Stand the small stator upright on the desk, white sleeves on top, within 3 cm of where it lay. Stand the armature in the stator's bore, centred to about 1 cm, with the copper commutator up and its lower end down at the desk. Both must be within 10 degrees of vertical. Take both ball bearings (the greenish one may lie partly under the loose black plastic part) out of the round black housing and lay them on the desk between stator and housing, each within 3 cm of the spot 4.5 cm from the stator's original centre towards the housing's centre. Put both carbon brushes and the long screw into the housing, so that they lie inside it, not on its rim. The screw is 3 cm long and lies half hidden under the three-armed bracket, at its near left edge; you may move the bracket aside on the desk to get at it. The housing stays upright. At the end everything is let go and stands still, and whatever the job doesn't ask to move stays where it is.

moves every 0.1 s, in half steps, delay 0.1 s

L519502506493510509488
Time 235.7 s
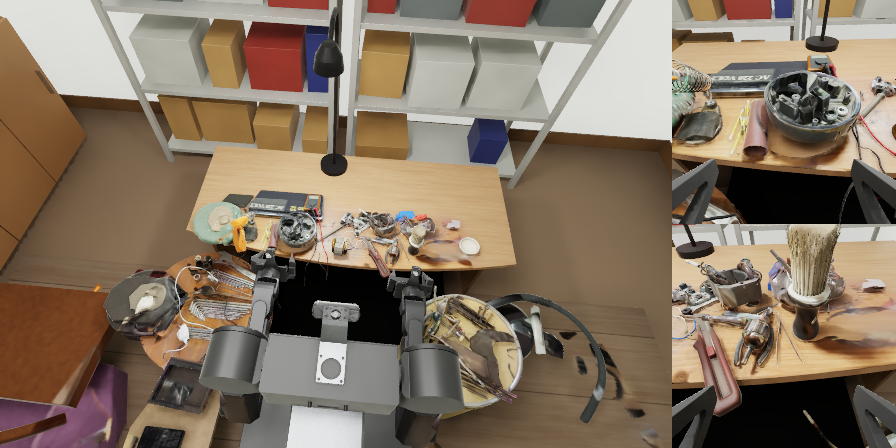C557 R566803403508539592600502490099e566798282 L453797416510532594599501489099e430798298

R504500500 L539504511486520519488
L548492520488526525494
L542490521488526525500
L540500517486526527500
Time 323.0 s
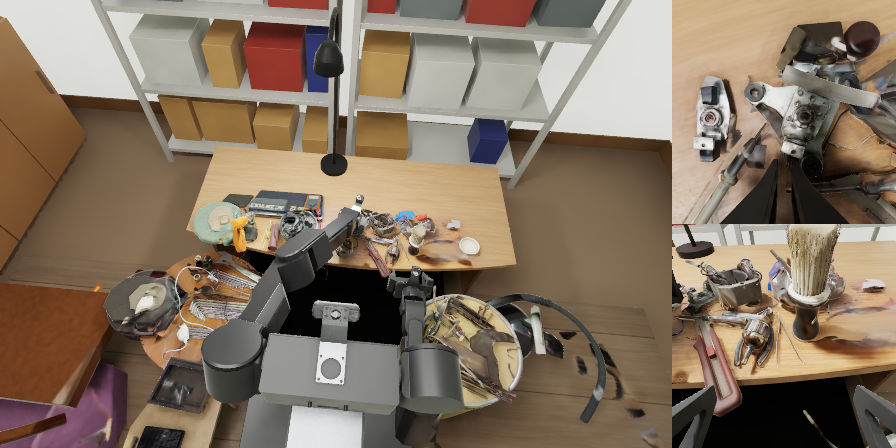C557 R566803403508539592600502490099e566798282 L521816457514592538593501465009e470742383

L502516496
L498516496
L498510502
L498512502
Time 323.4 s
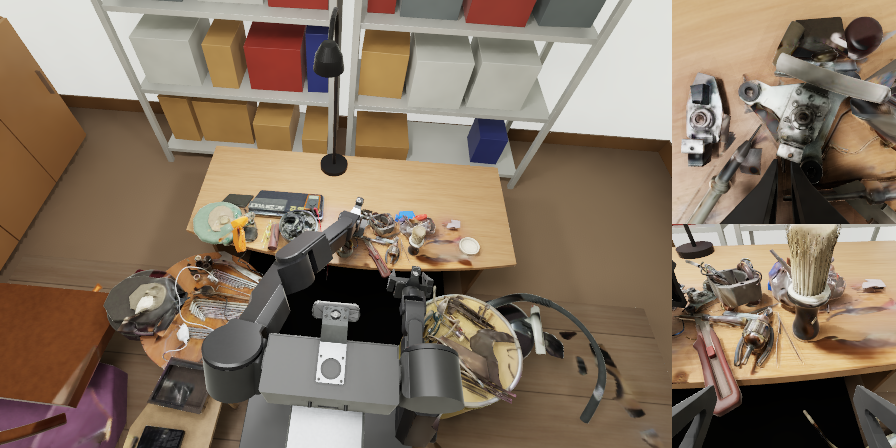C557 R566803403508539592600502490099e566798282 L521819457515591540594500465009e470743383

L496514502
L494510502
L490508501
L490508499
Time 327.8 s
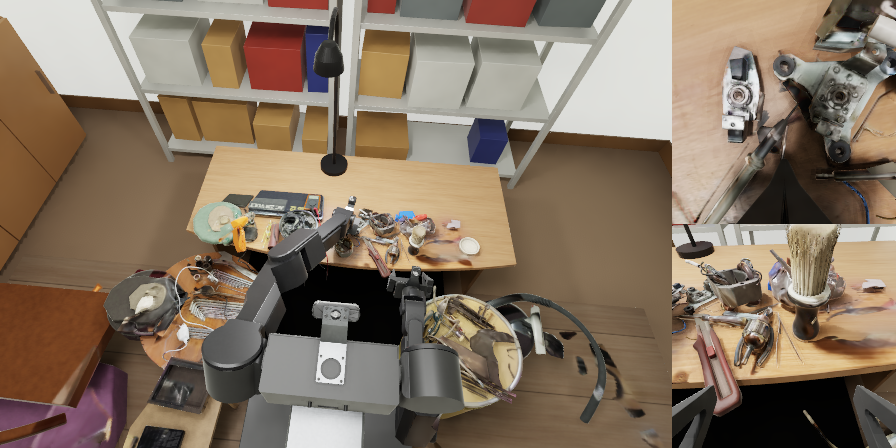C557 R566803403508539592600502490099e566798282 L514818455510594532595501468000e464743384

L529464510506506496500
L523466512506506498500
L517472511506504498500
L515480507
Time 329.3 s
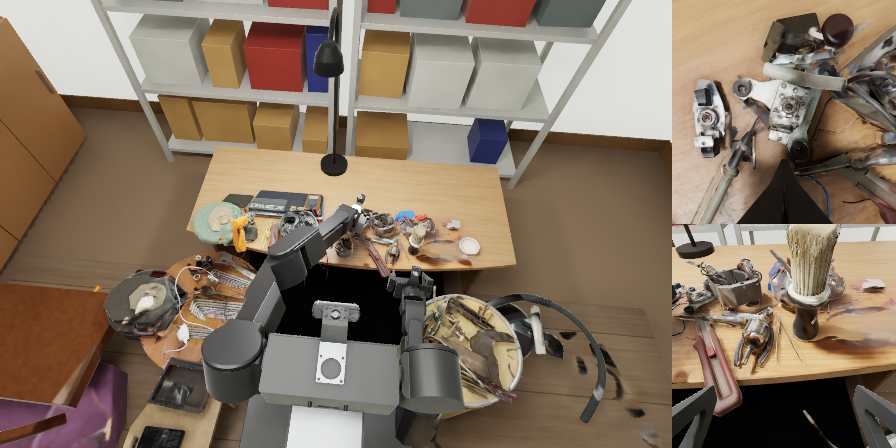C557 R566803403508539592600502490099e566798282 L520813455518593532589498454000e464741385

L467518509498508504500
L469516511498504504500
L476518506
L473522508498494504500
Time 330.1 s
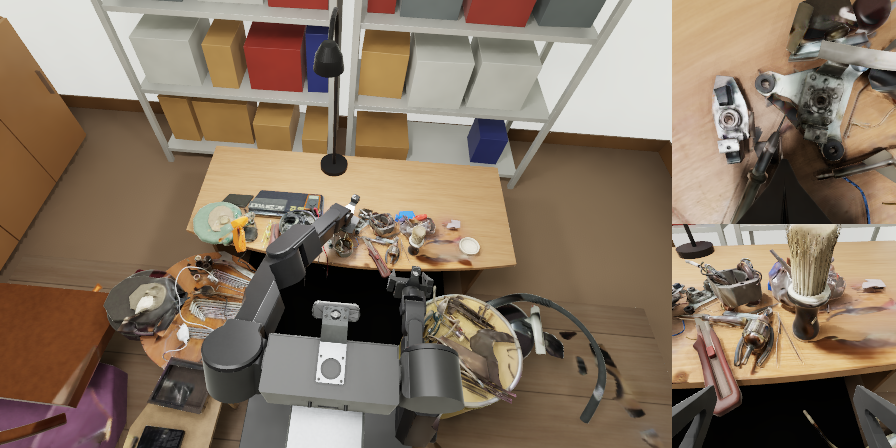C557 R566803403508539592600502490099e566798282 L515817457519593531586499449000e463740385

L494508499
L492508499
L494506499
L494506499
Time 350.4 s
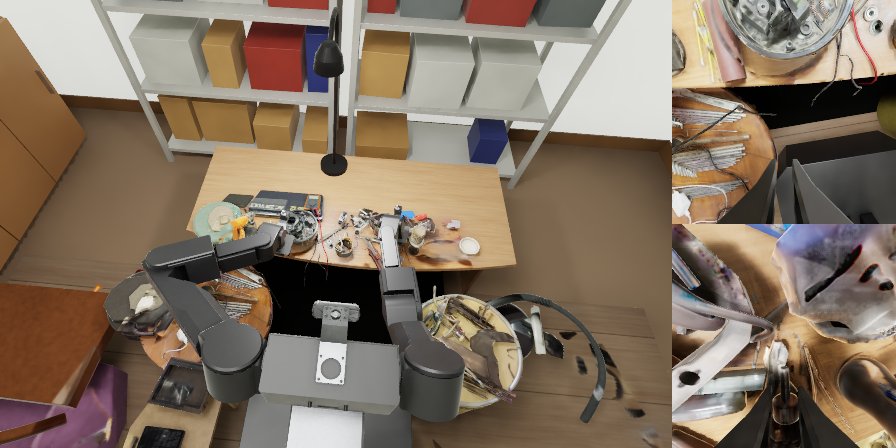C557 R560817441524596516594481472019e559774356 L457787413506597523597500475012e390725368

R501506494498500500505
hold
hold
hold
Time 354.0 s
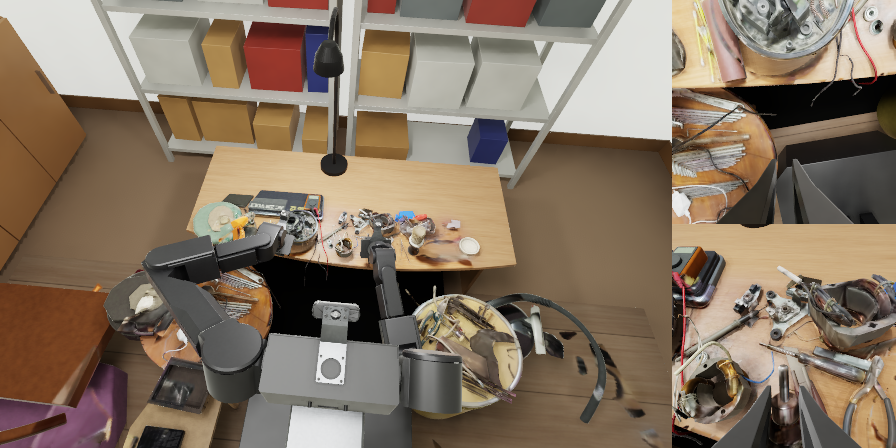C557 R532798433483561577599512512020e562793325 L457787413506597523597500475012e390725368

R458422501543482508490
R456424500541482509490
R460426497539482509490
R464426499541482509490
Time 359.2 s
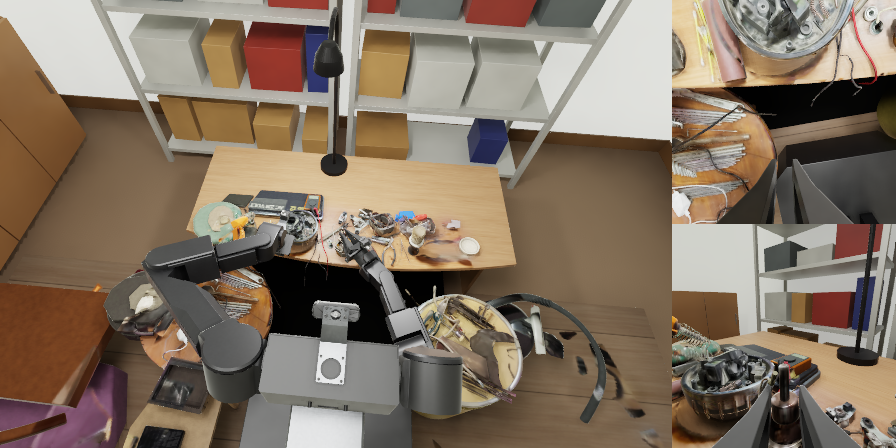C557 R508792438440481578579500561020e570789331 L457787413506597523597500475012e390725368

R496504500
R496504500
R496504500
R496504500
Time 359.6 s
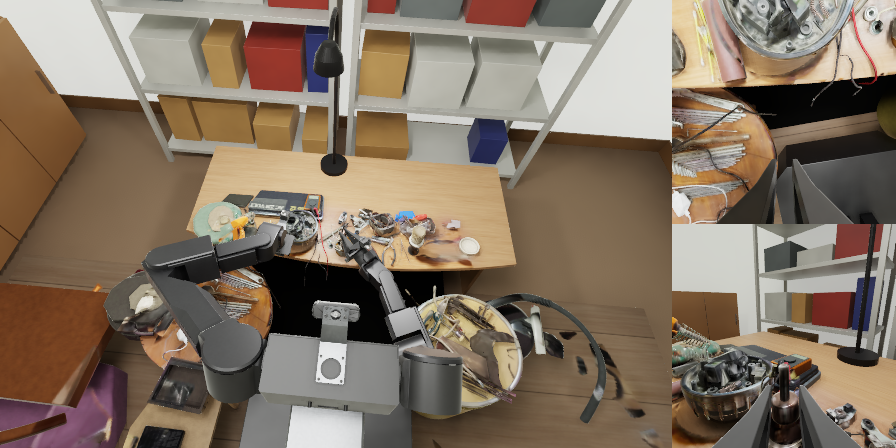C557 R508792438440481578579500561020e570789331 L457787413506597523597500475012e390725368

R496504500
R498504500
hold
hold
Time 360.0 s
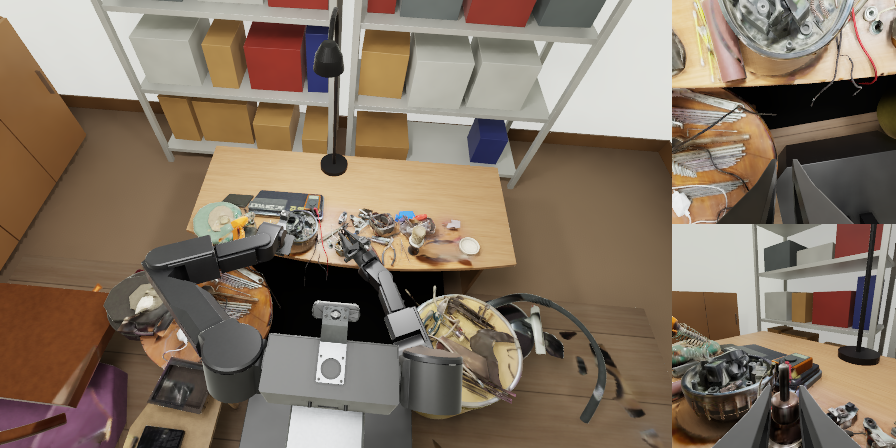C557 R508792438440482578579500561020e569789331 L457787413506597523597500475012e390725368

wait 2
R506500496
R511500491498500502490
R511500489
R515502487
R521506486
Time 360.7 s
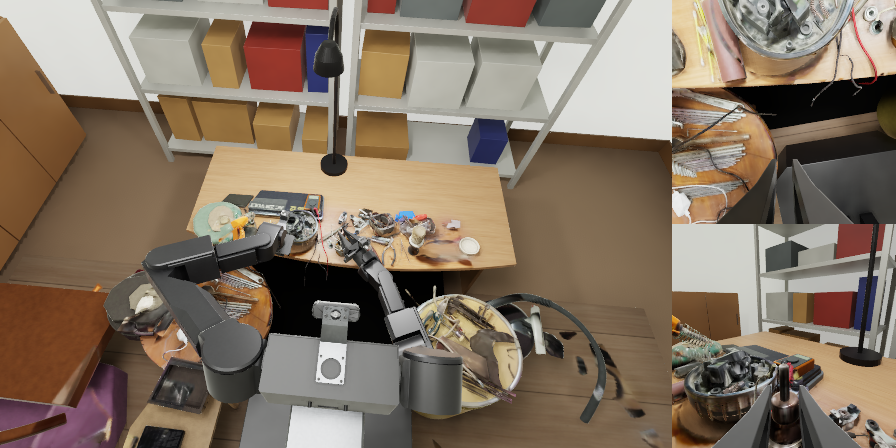C557 R507791437440481577579500562020e569789331 L457787413506597523597500475012e390725368

R521506488496500504490
R523510492
R522514496
R520514496
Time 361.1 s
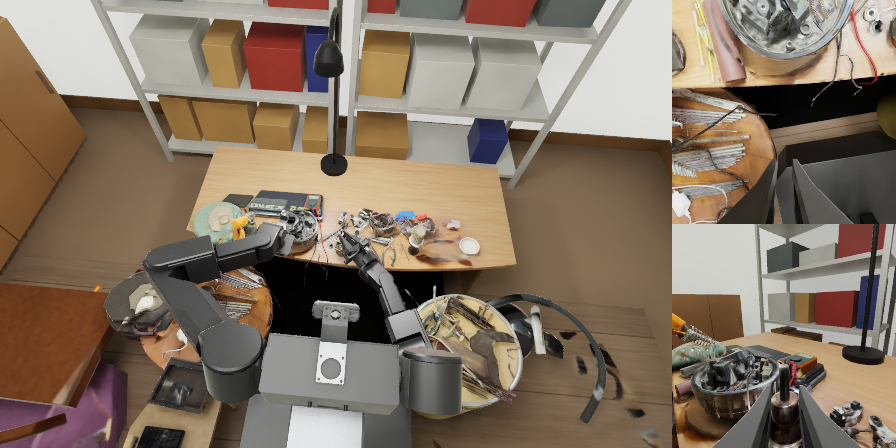C557 R507792436439481577578502562020e570789330 L457787413506597523597500475012e390725368

R520516496
R518514497
R518512497
R516510497
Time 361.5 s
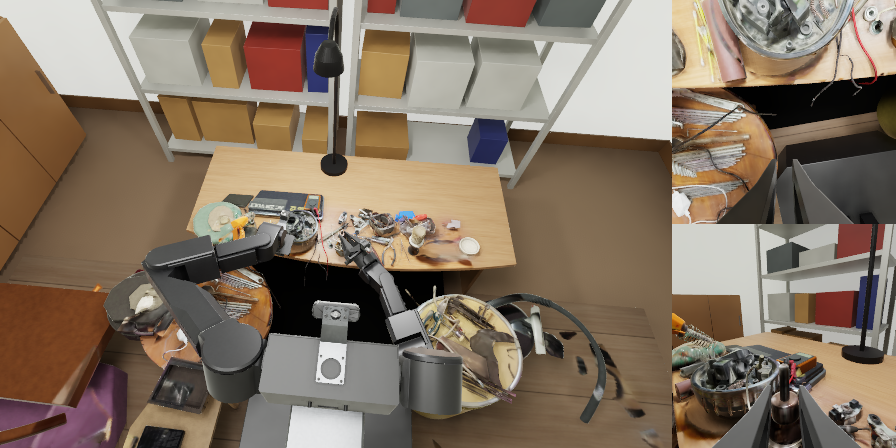C557 R509793435439481577578502562020e570789329 L457787413506597523597500475012e390725368

R508504499
hold
hold
hold
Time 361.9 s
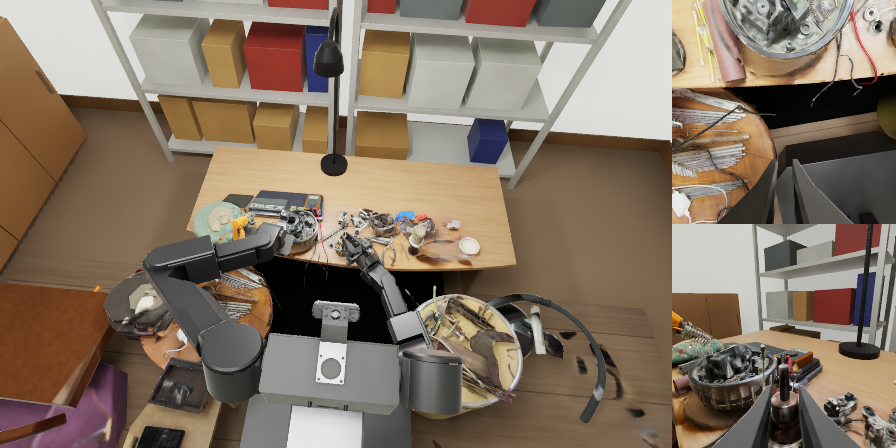C557 R510794435440482578579503562020e571789329 L457787413506597523597500475012e390725368

hold
R502506500
R504510500
R504520500
R502522500
R500520500
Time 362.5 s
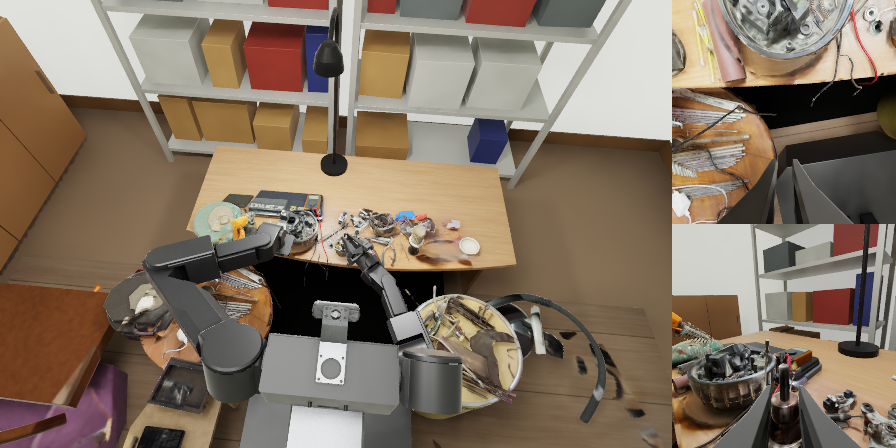C557 R510795435441481578579504561020e571789329 L457787413506597523597500475012e390725368

R496518500
R496516500
R494514500
R494510502
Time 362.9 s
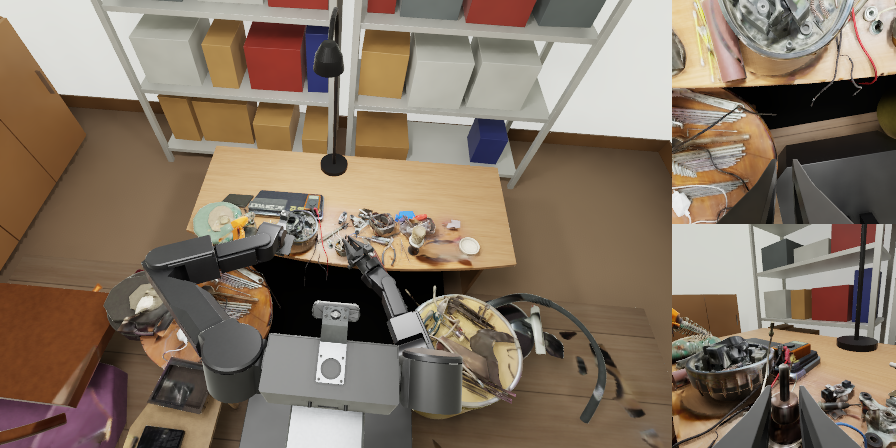C557 R511799435441481578579505561020e571789329 L457787413506597523597500475012e390725368

R492512503
R492508503
R494508502
R494508502
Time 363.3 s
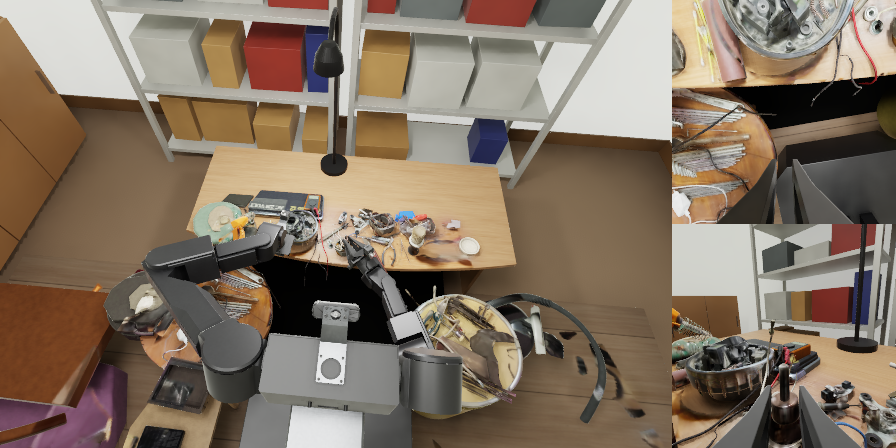C557 R511799435441480578579504561020e571789329 L457787413506597523597500475012e390725368

R494508502
R494508502
R496508500
R498508500
R498508498
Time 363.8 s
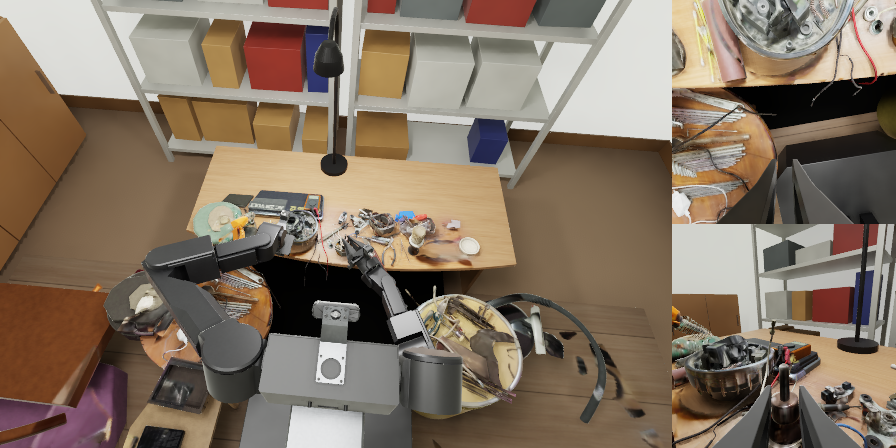C557 R511799435440480578579503561020e571789330 L457787413506597523597500475012e390725368

R500506498
R500506498
R500506498
R500504500
R500504500
R500504500
R500504500
R500504498
hold
R500504498
R500504498
R500504498
R500504498500502500514
R500504498500502500514
R500504498500500500513
R498490498
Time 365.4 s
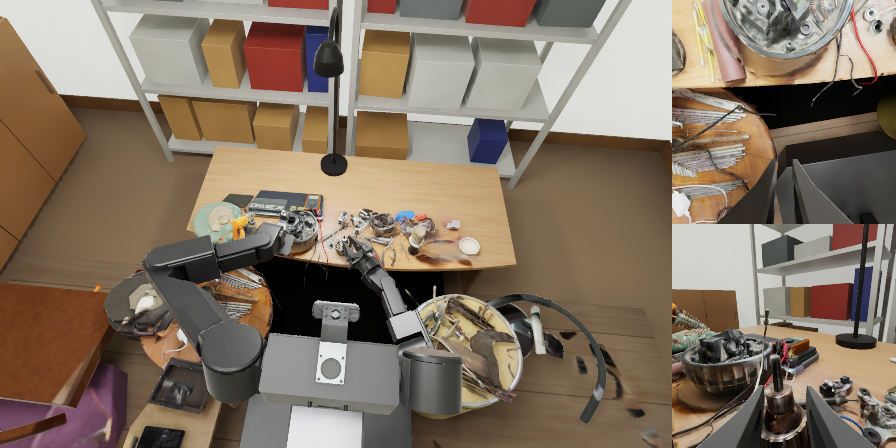C557 R511802435441483579580503561032e571789330 L457787413506597523597500475012e390725368

R498482502
R498482502
R498486502
R509480487
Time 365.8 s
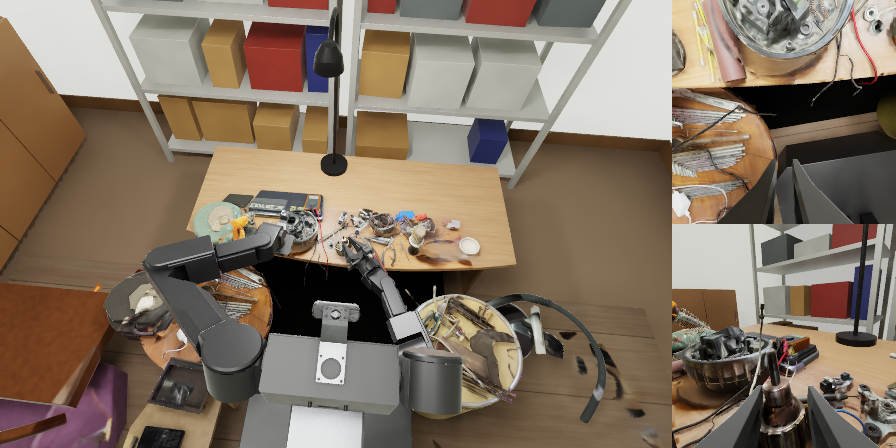C557 R511802435441482579580503561032e571789329 L457787413506597523597500475012e390725368

R520476472
R535472457
R550476454
R558460447
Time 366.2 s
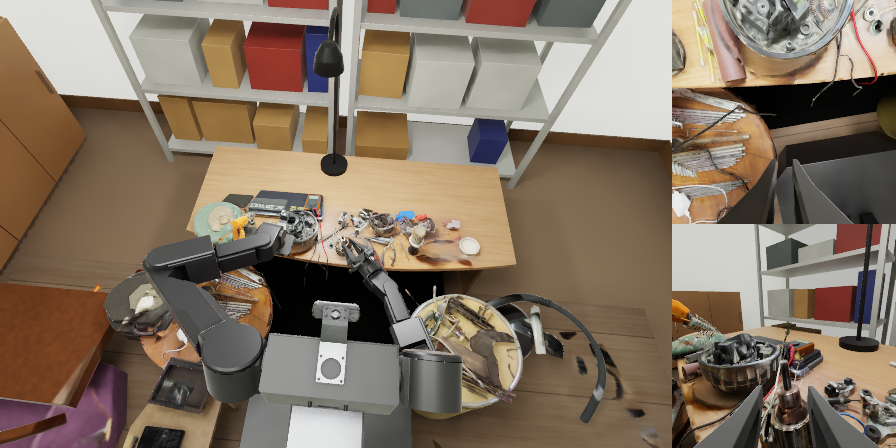C557 R513798429439482578579502562032e574791323 L457787413506597523597500475012e390725368

R557446439
R552448444
R542456454
R524472476
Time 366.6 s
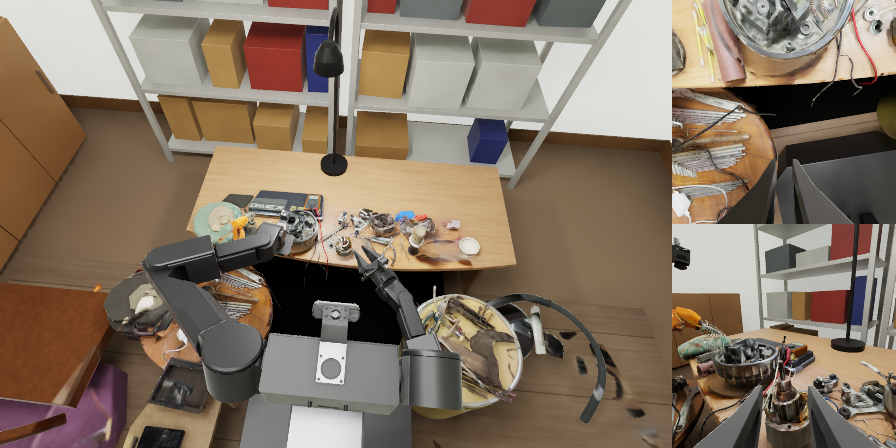C557 R523790418440482578579503561032e582792311 L457787413506597523597500475012e390725368

R511484491
R508496499
R508500501
R508500501
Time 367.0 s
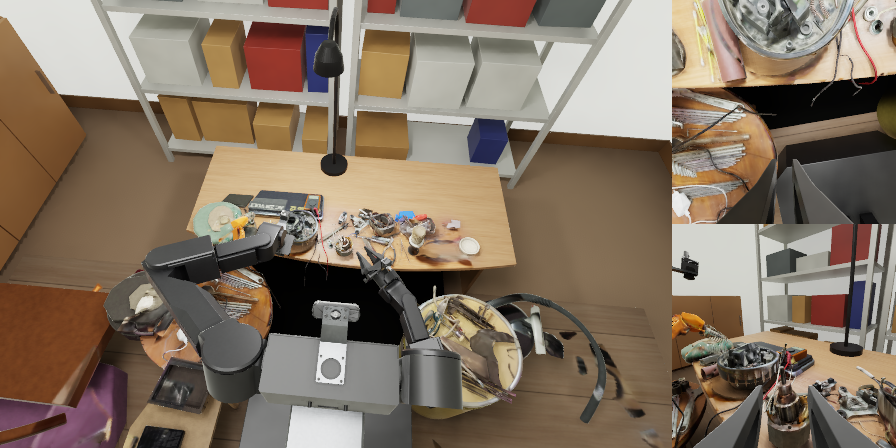C557 R524788416440481578579502562032e583792308 L457787413506597523597500475012e390725368

R508500501
R508500499
R506502500
R504502500
hold
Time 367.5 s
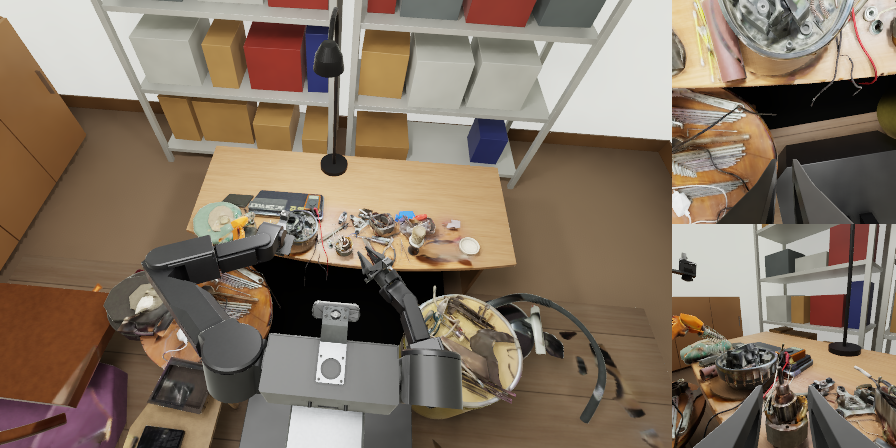C557 R525787416440481578579502561032e584791308 L457787413506597523597500475012e390725368

hold
R499508510501492486490
R498516520504486472490
R501516536507484463494
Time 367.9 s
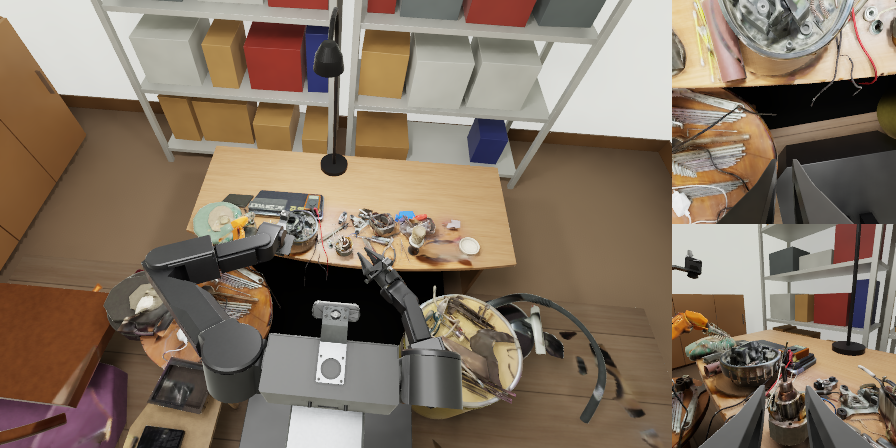C557 R524789416436484575577498564025e585790310 L457787413506597523597500475012e390725368

R499514538507482465500
R495520533505482465500
R497522532503484464500
R497522532505484463500
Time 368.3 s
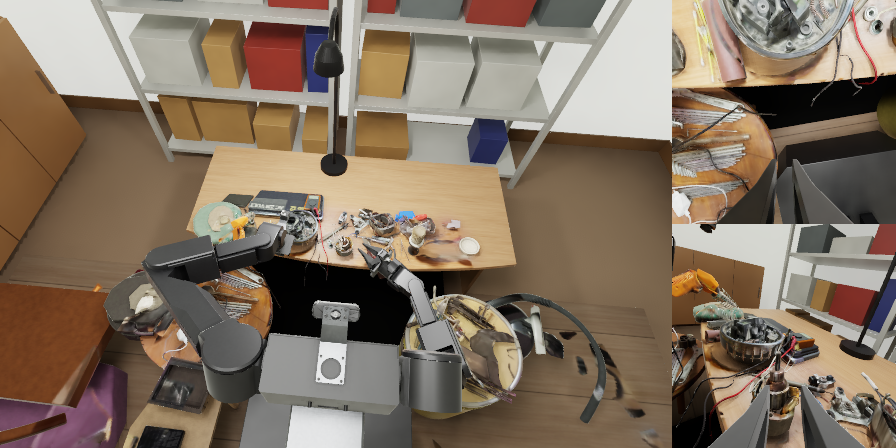C557 R524792422425498566565478573022e592784321 L457787413506597523597500475012e390725368

R497518534507482465500
R499518534505482465500
R501522534503484464500
R501520534505484465500
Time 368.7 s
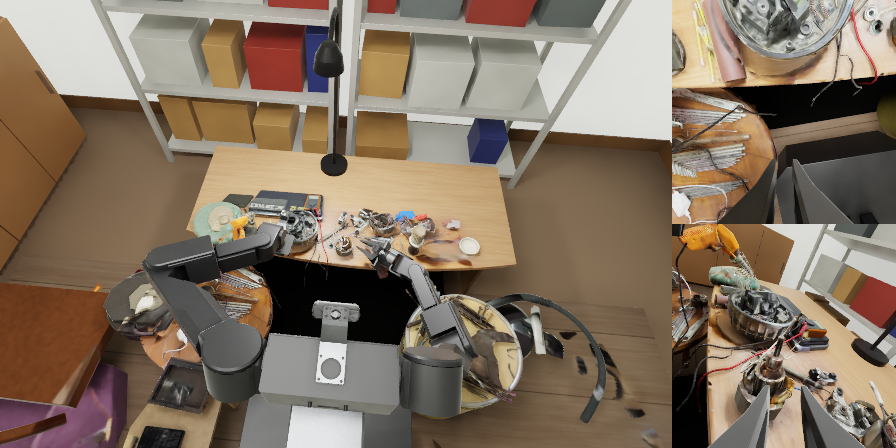C557 R523796427418515556547461579022e595776333 L457787413506597523597500475012e390725368

R499520532505484465500
R501520534505484463500
R501518534505482465500
R499516534505482465500
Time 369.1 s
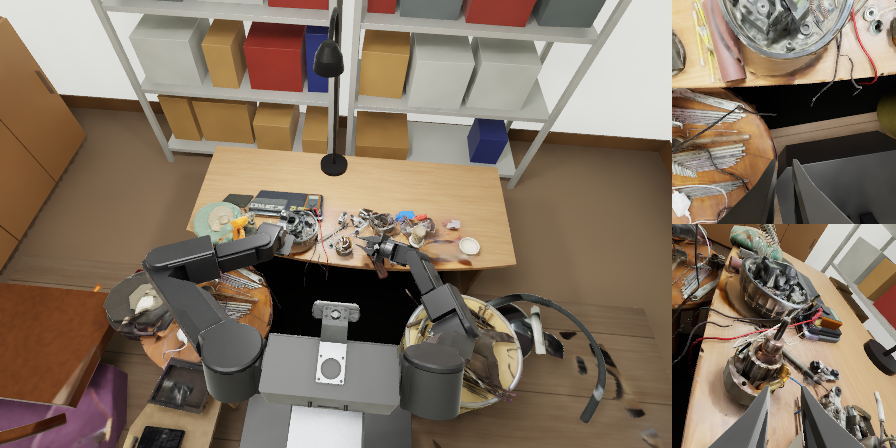C557 R522800432418533546526449582022e596768344 L457787413506597523597500475012e390725368

R495518535505484465500
R491518533505482465500
R483516532505480465500
R482512530505482469500
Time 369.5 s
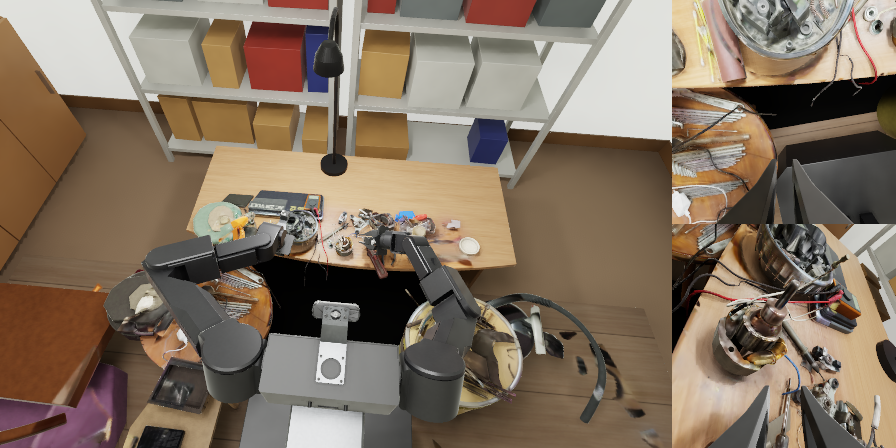C557 R524804438423551538502443582022e594758354 L457787413506597523597500475012e390725368

R486510525504486476500
R490512521502488478500
R491508513501492486500
R489502515503494488500
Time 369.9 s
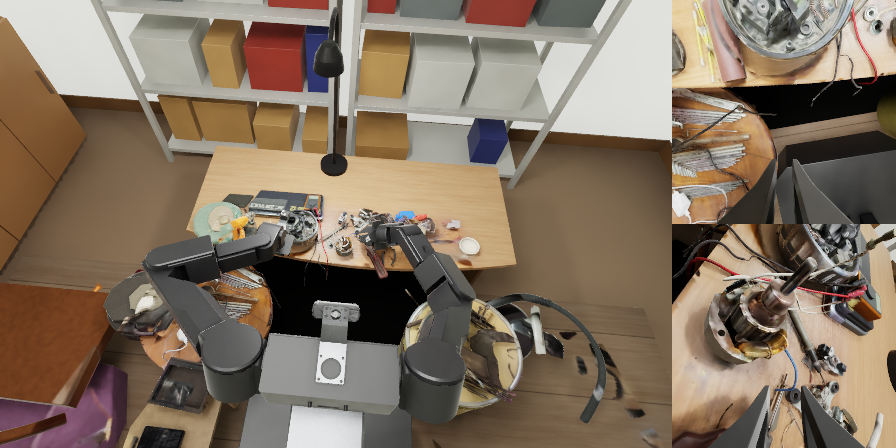C557 R524807442429562533486442580022e589751362 L457787413506597523597500475012e390725368

R489504515505490484500
R487504517505490484500
R484500519505490484500
R487500515503492488500
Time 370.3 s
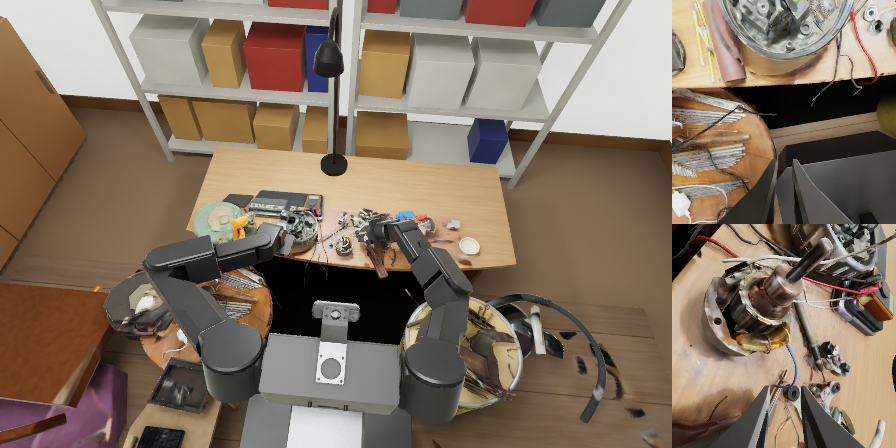C557 R524808443434568530477443579022e587748365 L457787413506597523597500475012e390725368

R489498511501496494500
R493496509
R493496507
R490496505
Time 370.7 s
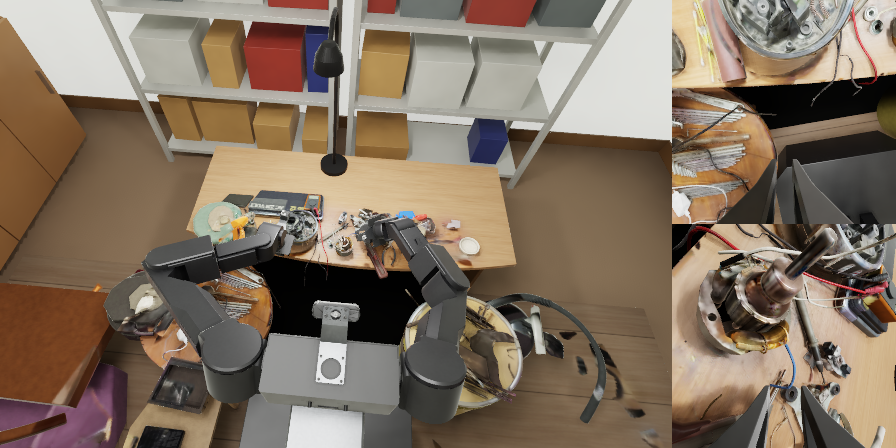C557 R523809444435570529474443578022e585747367 L457787413506597523597500475012e390725368

R490494505
R490494505
R490494505
R494498502
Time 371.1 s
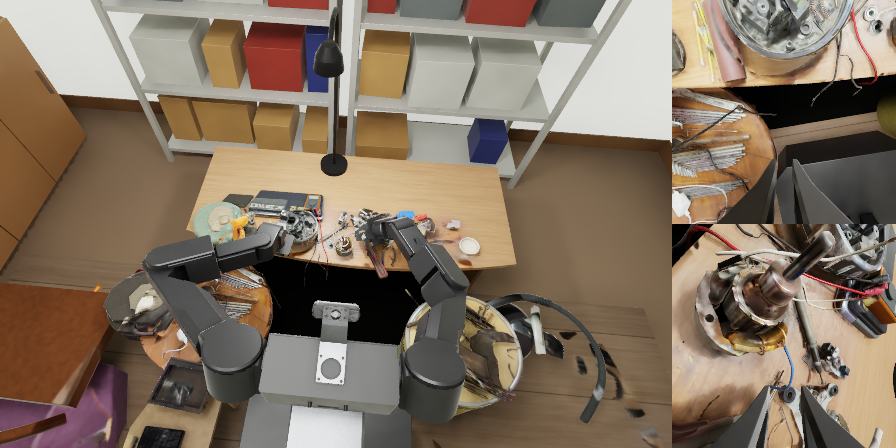C557 R522808445435571529473443577022e584746368 L457787413506597523597500475012e390725368

hold
hold
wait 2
R492506505
R487510509
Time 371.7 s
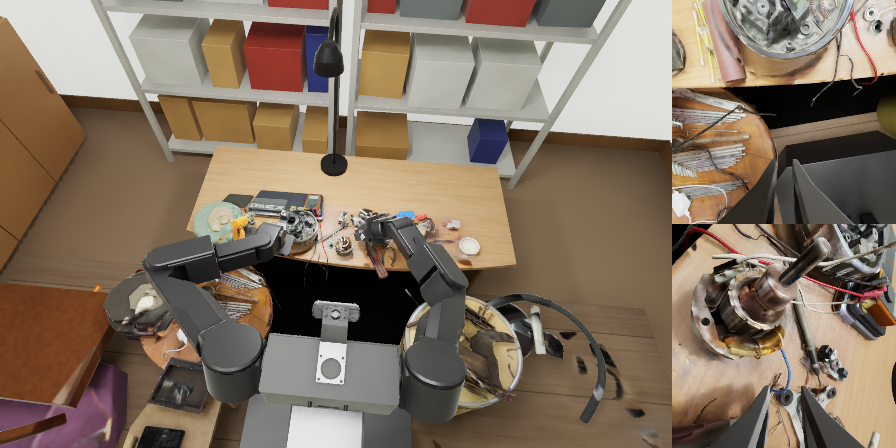C557 R522808445436571529472443577022e583746368 L457787413506597523597500475012e390725368

R481512510
R488504505
R494506504
R497508506
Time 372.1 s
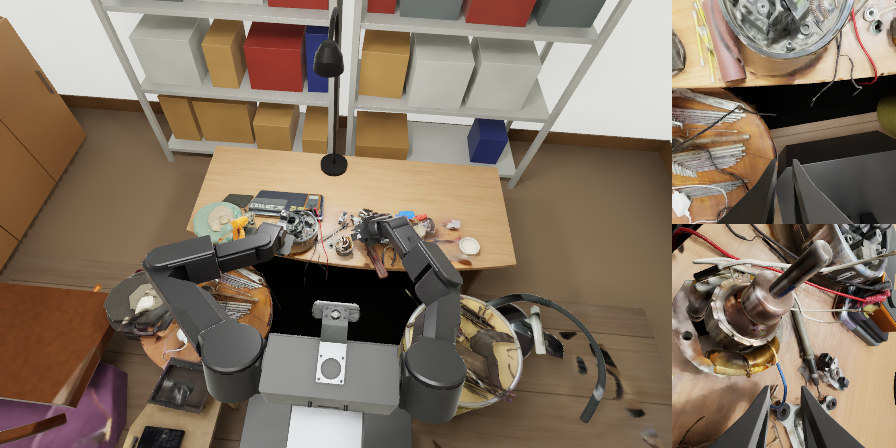C557 R519810446435570529472443577022e580746370 L457787413506597523597500475012e390725368

R493508507
R488506505
R488508505
R496506502
